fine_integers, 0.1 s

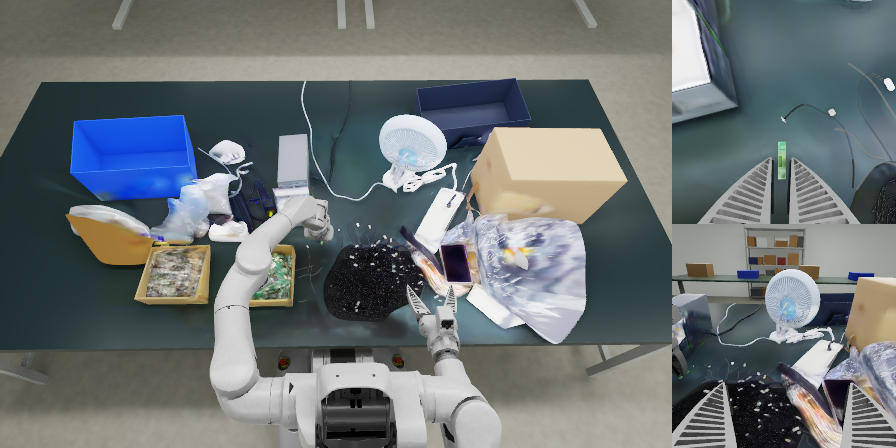R 360 -261 233, 94 -1 -35, 0 -100 3, 119. L 655 76 21, 27 -4 -96, -16 -99 0, 16. Camera -126 37 1401, 52 -1 -85, -1 -100 1
35992,-26067,23268,25656,224,17741,11891,65463,7593,2108,30811,-2475,4290,1569

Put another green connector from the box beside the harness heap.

35992,-26067,23268,25656,224,17741,11865,65447,7761,3233,30836,-2458,4287,1796
